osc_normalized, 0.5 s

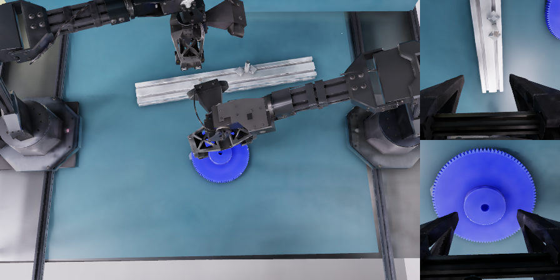R -49 -17 63, 1 -3 -100, 30 -95 3, 72. L 140 60 189, 0 1 -100, -99 -11 0, 54. Camera -296 15 954, 28 0 -96, 0 -100 0

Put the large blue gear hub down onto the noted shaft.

[-0.046, 0.006, -0.099, 0.000, 0.000, 0.000, -0.99, 0.000, 0.000, 0.000, 0.000, 0.000, 0.000, -0.51]
